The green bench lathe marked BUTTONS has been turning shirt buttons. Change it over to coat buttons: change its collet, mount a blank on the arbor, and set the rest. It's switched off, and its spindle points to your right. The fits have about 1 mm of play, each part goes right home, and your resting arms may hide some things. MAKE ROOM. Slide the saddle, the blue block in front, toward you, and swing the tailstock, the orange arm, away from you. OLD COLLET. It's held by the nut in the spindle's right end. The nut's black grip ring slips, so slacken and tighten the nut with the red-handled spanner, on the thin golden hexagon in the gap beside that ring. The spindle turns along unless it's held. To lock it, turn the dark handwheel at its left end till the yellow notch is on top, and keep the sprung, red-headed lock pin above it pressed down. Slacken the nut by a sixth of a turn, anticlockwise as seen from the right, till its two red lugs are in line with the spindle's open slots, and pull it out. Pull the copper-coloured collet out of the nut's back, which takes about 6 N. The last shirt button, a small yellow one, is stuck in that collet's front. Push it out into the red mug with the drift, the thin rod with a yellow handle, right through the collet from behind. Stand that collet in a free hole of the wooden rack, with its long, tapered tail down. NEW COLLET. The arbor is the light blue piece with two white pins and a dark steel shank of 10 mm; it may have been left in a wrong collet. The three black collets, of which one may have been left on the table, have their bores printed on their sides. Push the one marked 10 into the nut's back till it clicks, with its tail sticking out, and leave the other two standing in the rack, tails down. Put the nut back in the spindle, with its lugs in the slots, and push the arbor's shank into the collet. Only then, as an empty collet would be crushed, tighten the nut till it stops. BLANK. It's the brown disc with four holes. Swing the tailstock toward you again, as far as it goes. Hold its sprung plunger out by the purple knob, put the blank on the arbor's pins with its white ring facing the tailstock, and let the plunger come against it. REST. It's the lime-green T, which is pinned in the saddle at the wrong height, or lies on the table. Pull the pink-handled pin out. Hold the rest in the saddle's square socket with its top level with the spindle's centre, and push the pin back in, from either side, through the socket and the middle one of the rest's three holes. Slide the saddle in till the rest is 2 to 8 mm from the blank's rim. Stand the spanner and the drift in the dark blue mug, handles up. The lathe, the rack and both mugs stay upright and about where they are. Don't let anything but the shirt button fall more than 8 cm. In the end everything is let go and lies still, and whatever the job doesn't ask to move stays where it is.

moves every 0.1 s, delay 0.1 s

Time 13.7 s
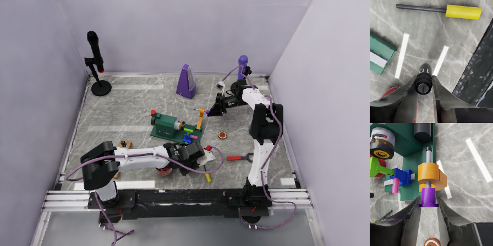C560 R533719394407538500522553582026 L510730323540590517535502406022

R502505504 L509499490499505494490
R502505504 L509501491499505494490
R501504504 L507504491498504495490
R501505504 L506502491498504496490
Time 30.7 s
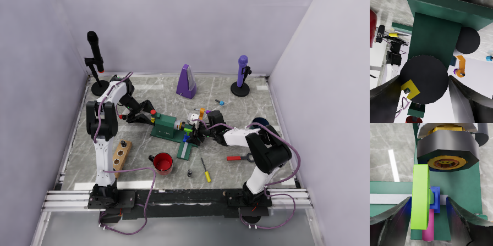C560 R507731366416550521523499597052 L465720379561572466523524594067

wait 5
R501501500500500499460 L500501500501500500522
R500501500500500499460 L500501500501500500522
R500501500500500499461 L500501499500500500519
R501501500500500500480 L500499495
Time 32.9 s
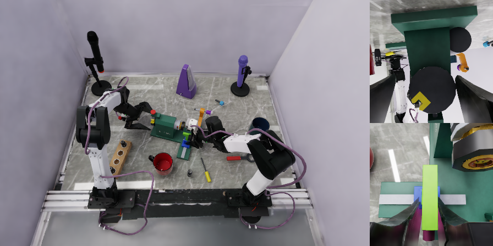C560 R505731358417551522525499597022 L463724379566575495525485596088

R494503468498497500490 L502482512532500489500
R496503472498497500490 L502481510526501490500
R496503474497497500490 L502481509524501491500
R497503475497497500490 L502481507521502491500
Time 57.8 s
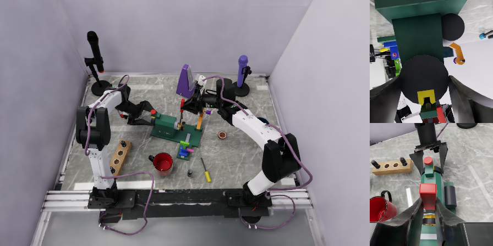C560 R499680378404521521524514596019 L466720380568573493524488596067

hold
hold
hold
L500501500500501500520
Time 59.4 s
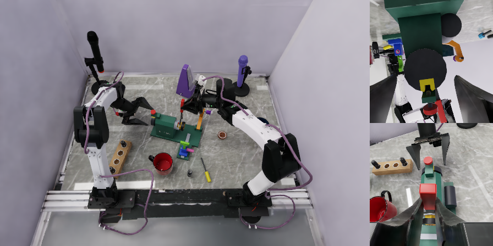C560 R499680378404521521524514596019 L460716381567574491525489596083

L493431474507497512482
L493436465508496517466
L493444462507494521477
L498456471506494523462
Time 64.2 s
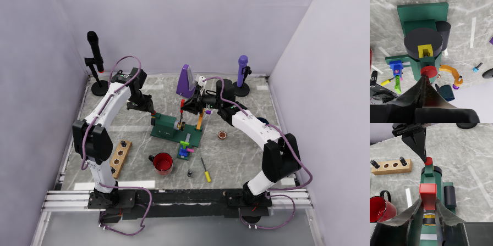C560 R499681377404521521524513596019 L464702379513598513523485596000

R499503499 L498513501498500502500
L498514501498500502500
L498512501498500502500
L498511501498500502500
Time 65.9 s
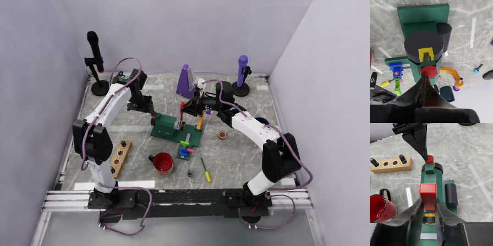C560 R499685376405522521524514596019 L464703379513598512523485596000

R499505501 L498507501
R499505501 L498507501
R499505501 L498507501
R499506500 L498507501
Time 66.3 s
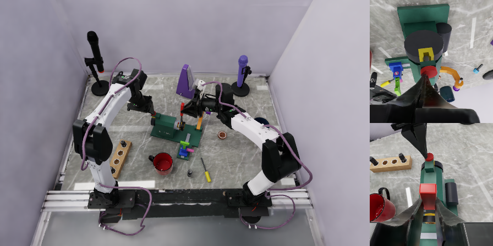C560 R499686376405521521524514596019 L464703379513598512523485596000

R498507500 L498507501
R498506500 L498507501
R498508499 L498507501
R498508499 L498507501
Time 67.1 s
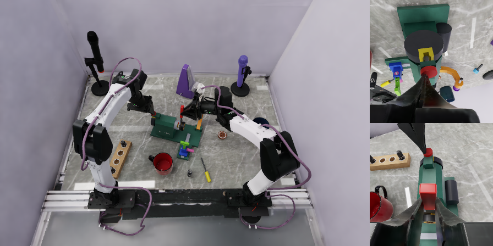C560 R499690376405521521524513596019 L464703379513598512523485596000

R498504500 L498507501
R498501500 L498507501
L498507501
L498507501
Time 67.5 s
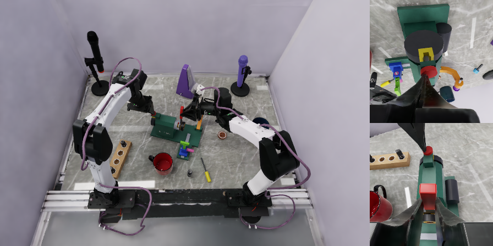C560 R499692376405521521524513596019 L464703379513598512523485596000

L498507501
L498507501
L498508501
L498507501
R498500495506500498490 L498507501
R496501489512500497490 L498507501
R495501484518500495490 L498507501
R494502481521500494490 L498507501
R495503481522500493490 L498507501
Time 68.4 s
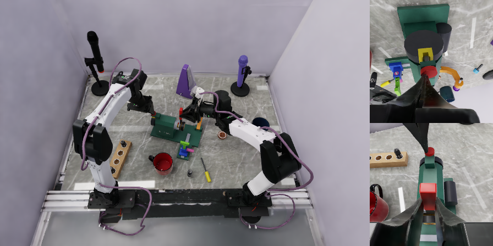C560 R498691374405520523524503597019 L464703379513598512523485596000

R495504481522500493490 L498507501
R495505481522500493490 L498507501
R495506482522500493490 L498507501
R496508482522500493490 L498507501
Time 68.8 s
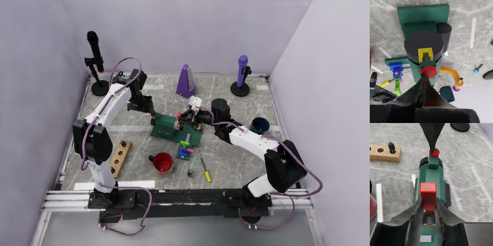C560 R496691368406520528524481595019 L464703379513598512523485596000

R496508483522500493490 L498508501
R499507488515501494490 L498507501
R500507490513501494490 L498508501
R500507492512501495490 L498507501
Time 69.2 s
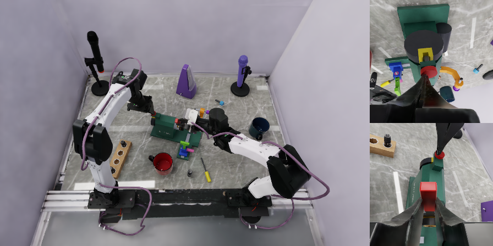C560 R494693364407518531522461590019 L464703379513598512523485596000

R501508491513501495490 L498507501
R502506494509501496490 L498508501
R502506494509501496490 L498507501
R502506494509501496490 L498507501
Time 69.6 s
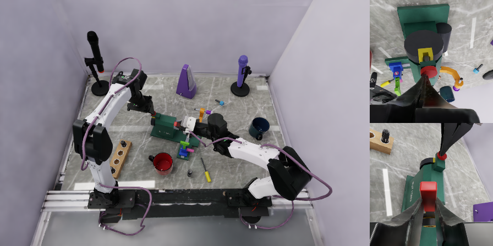C560 R493694361407517533521451585019 L464703379513598512523485596000

R501508492510501495490 L498507501
R502507493510502495490 L498507501
R502506496507502496490 L498507501
R503504498504501497490 L498507501
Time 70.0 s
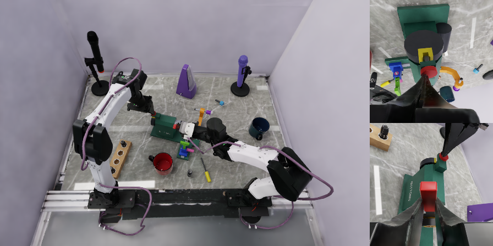C560 R493695359408516535520443580019 L464703379513598512523485596000

R504503500 L498507501
R504503500 L498507501
R504503500 L498507501
R504502500 L498507501
R504502500 L498507501
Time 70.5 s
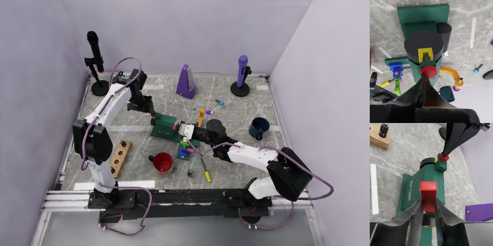C560 R493696358408516535519441578019 L464703379513598512523485596000

R504502500 L498507501
R503502500 L498507501
R503502501 L498507501
R502502501 L498507501
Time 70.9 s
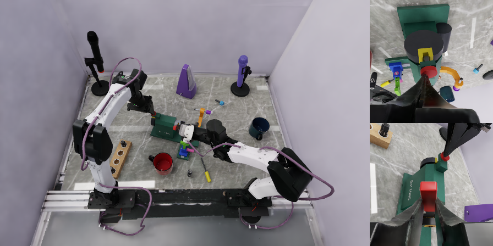C560 R493696358408516534518440578019 L464703379513598512523485596000

R502501501 L498507501
L498507501
L498507501
L498507501
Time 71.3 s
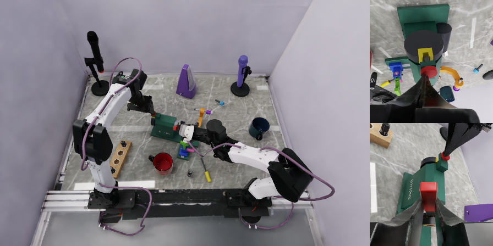C560 R493696358408517534518440578019 L464703379513598512523485596000

L498507501
R500504498504500500490 L498508501
R499506495508499501490 L498507501
R499509493513498501490 L498507501
R499510493516498501490 L498507501
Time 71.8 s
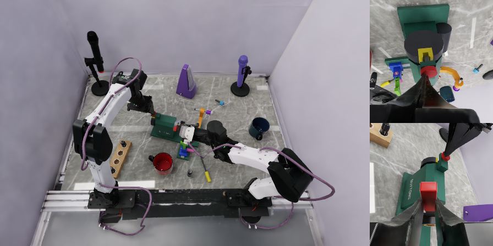C560 R493696357407515534518437576019 L464703379513598512523485596000

R497510493516498500490 L498507501
R496510495515499499490 L498507501
R495509496513499499490 L498507501
R495509497512500499490 L498508501
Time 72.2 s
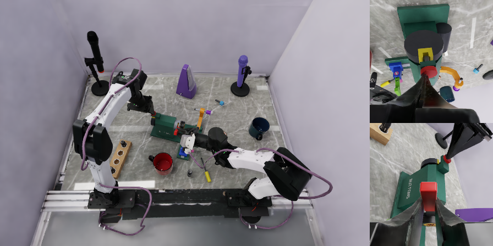C560 R494699354407511534516427567019 L464703379513598512523485596000

R496509497512500498490 L498507501
R496510497512500498490 L498507501
R497507498510500499490 L498507501
R497505500507501499490 L498507501
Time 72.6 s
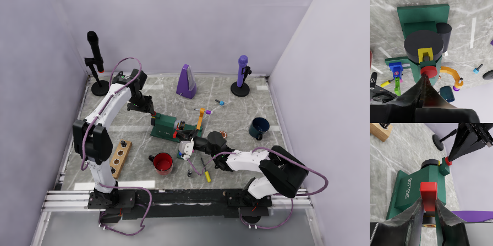C560 R493701353407509534514420559019 L464703379513598512523485596000

R497503501504501500490 L498507501
R498503502 L498507501
R498502502 L498507501
R498502502 L498507501
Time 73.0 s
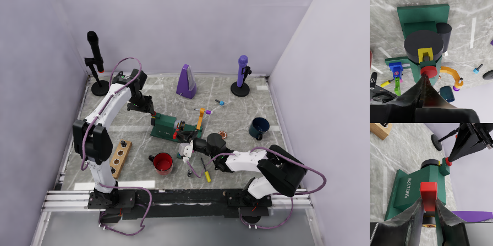C560 R493701352407509535513419556019 L464703379513598512523485596000

R498502502 L498508501
R499502502 L498507501
R499502502 L498507501
R500502502 L498507501
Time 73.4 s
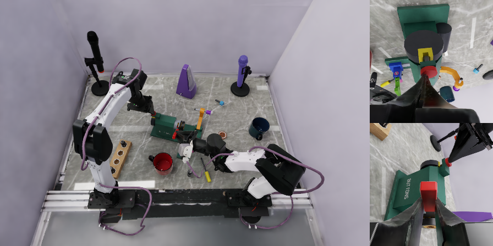C560 R492701352407508535514418556019 L464703379513598512523485596000

R499501502 L498507501
R499501502499500500490 L498507501
R499501503 L498507501
R499500503 L498507501
R499499501 L498507501
R497498498 L498507501
R497497496 L498507501
R498496496 L498507501
R497495494 L498507501
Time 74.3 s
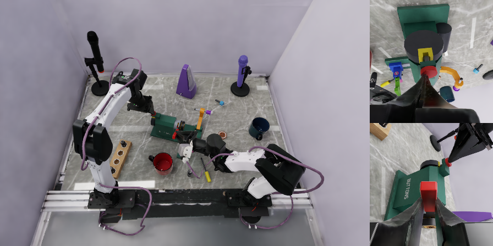C560 R492701352407508535514418555019 L464703379513598512523485596000

R497494492 L498507501
R498494493 L498507501
R498493494 L498507501
R497494494 L498507501
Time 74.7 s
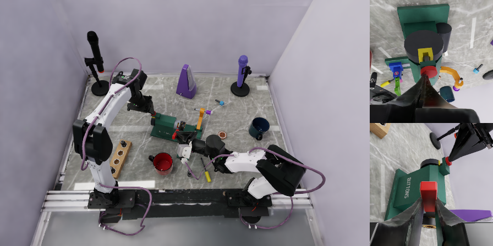C560 R492701352408509537514418555019 L464703379513598512523485596000

R497493494 L498507501
R497493494 L498507501
R497493494 L498507501
R497494494 L498507501
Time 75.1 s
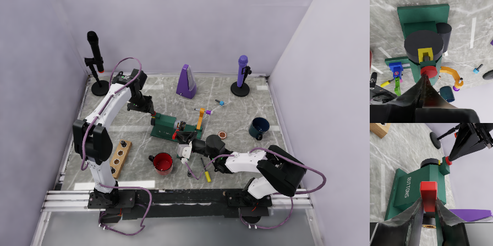C560 R493701352408509537514418555019 L464703379513598512523485596000

R497494495 L498507501
R496495496 L498507501
R497495497 L498507501
R497496498 L498507501
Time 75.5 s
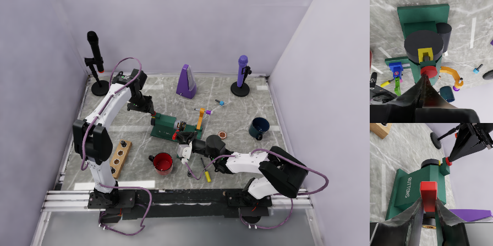C560 R493701351408510537514418556019 L464703379513598512523485596000

R497496498 L498507501
R497496498 L498507501
R497496498 L498507501
R497496498 L498507501
R497496498 L498507501
R497497498 L498507501
R498498499 L498507501
L498507501
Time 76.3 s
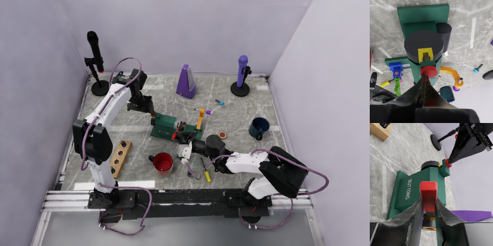C560 R492700351407509536514418556019 L464703379513598512523485596000

L498507501
L498507501
L498507501
L498507501
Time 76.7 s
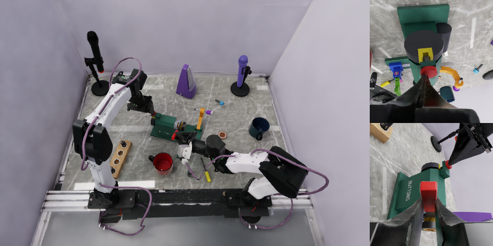C560 R492700350407509535514418556019 L464703379513598512523485596000

R499496496 L498507501
R498491491 L498507501
R503482484 L498507501
R508475479 L498507501
R520468479500502499490 L498507501
R531466482499505497490 L498507501
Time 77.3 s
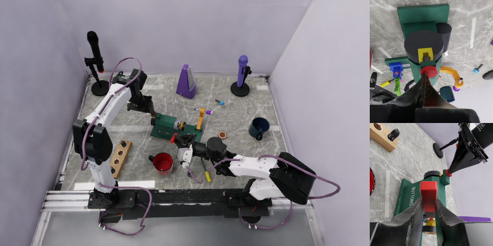C560 R491694343405507531513419557019 L464703379513598512523485596000

R538490494495508488490 L498507501
R539514503491510480490 L498507501
R539538512487512473490 L498507501
R541553515484513468490 L498507501
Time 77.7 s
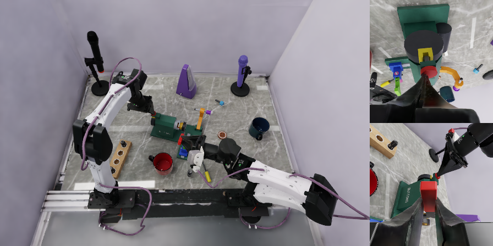C560 R499683337405509530511420559019 L464703379513598512523485596000

R544552514485512467490 L498507501
R546544512487511468490 L498507501
R546538511489510470490 L498507501
R547537509490509470490 L498507501
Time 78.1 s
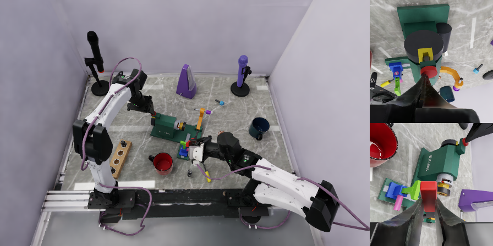C560 R509696340415540534497431572019 L464703379513598512523485596000

R547538507489508470490 L498507501
R547539507489507469490 L498507501
R548539507489507468490 L498507501
R549539507489507468490 L498507501
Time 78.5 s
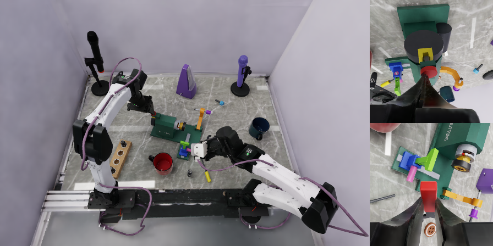C560 R519704341428562532487443581019 L464703379513598512523485596000

R551537507489507468490 L498507501
R552535507489507468490 L498507501
R552533506489506468490 L498507501
R552532505489505468490 L498507501
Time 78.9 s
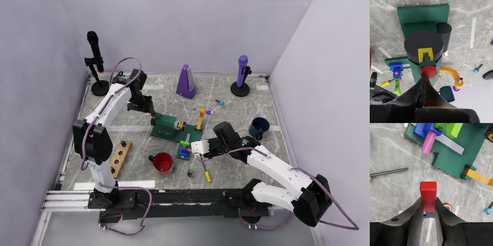C560 R530714342448581525480460589019 L464703379513598512523485596000

R553531504489504468490 L498507501
R554531503489504468490 L498507501
R555530502488504468490 L498508501
R556528502488504468490 L498507501
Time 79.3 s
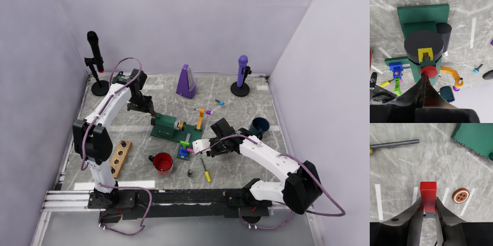C560 R540723344470594516478477595019 L464703379513598512523485596000

R554527501488503469490 L498507501
R551525500489502471490 L498507501
R541517499492500477490 L498507501
R534516498495499481490 L498507501
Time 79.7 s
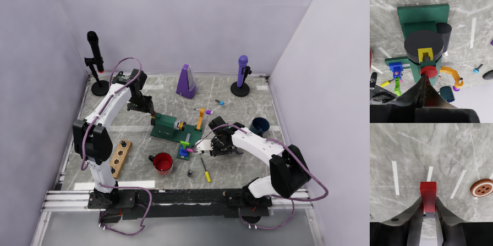C560 R550731345491599506480493598019 L464703379513598512523485596000

R527514498497498485490 L498507501
R525516498497498487490 L498507501
R523515497497498488490 L498507501
R523516495497497489490 L498507501
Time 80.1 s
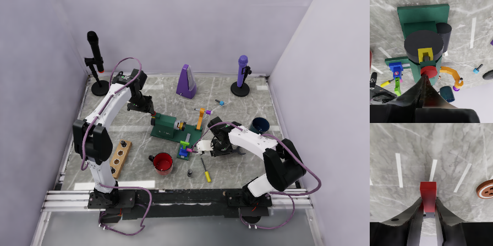C560 R552735346497600504481496598019 L464703379513598512523485596000

R523516493497497490490 L498507501
R524517491496497490490 L498507501
R524517491496498490490 L498507501
R523517492496498490490 L498507501
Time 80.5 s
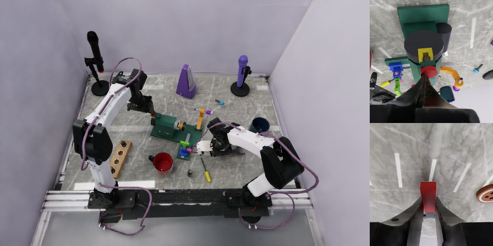C560 R552737347497600504481495598019 L464703379513598512523485596000

R523517491496497490490 L498507501
R523515491496497490490 L498507501
R523512491496497490490 L498508501
R523509491496498490490 L498507501
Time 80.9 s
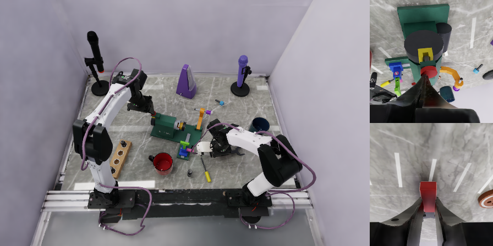C560 R552740347498600505481495598019 L464703379513598512523485596000

R522509490496498490490 L498507501
R522509490496497490490 L498507501
R522509490496497490490 L498507501
R520507490496498491490 L498507501
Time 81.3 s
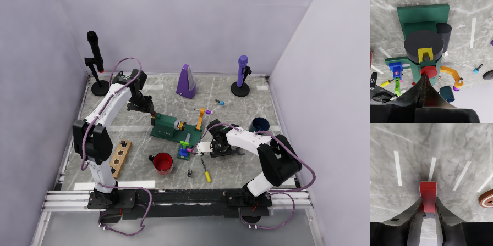C560 R554741347500600505480496598019 L464703379513598512523485596000

R514504492497499494490 L498507501
R508501494497499497490 L498507501
R506501494497499498490 L498507501
R504501495 L498507501
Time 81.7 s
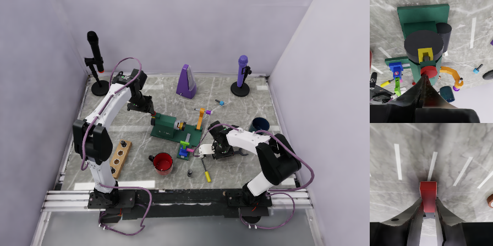C560 R557742346505600504478498598019 L464703379513598512523485596000

R502501496 L498507501
R500500496 L498507501
R500500497 L498507501
L498507501
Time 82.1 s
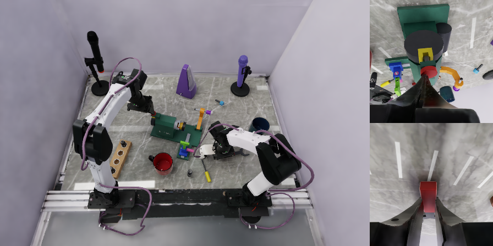C560 R558742345506600502477499597019 L464703379513598512523485596000

L498507501
R498500500 L498507501
R498500500 L498507501
R498500501 L498507501
R498500501 L498507501
R498500501 L498508501
R498500501 L498507501
R498500501 L498507501
L498507501
L498507501
L498507501
R498500501500501500526 L498507501
R498500501500501500526 L498507501
R499493501500501500524 L498507501
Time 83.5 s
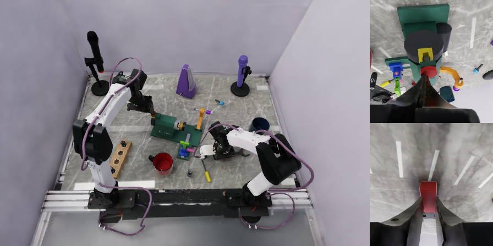C560 R558742345507600501478500598030 L464703379513598512523485596000

R499484503 L498507501
R498470504 L498507501
R497458506504500502500 L498507501
R488457511505501509500 L498507501
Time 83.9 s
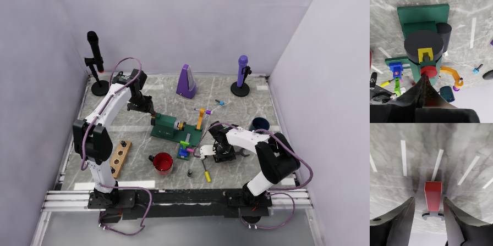C560 R558740344508600498479503598043 L464703379513598512523485596000

R481463512505503514500 L498507501
R474474514504504519506 L498508501
R469480515504505523506 L498507501
R465481518505505526508 L498507501
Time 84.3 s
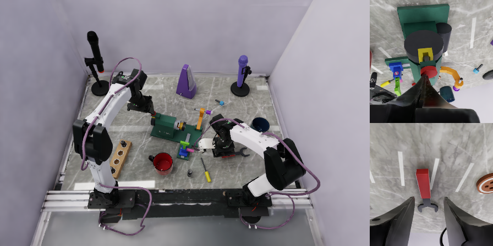C560 R553732346496600501481499598047 L464703379513598512523485596000

R460479522506505528500 L498507501
R456476528509506530506 L498507501
R454475530510506531500 L498507501
R453474531510506531506 L498507501
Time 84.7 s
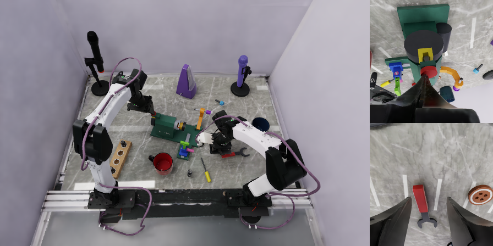C560 R545730349475597500489497599054 L464703379513598512523485596000

R453473531511506532500 L498507501
R453471532511506532506 L498507501
R453471532511506532500 L498507501
R454472529511506532506 L498507501
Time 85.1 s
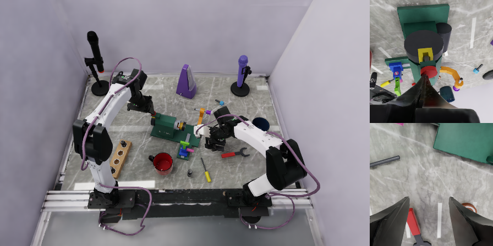C560 R535727354452587506498492600061 L464703379513598512523485596000

R455474527510506532500 L498507501
R457475525510506532500 L498507501
R457472527510506532500 L498507501
R466473524510504525500 L498507501
